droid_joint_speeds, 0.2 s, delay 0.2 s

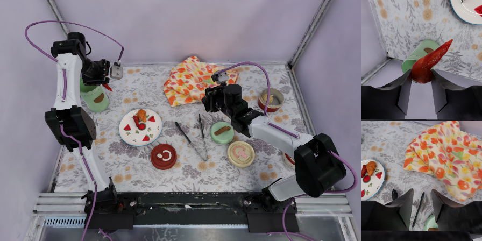R joints 31 84 50 13 1 7, 382 -77 192, 82 46 -35, 45 -89 -10, 36. L joints 10 116 125 -81 18 99, 445 368 237, 35 -24 -91, -93 -1 -36, 34. Camera -176 19 937, 52 2 -86, 0 -100 -2

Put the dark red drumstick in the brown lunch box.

[0.40, 0.30, 0.34, -0.18, 0.35, 0.25, 0.59, 0.15, 0.28, 0.28, 0.13, -0.09, -0.01, 1.00]
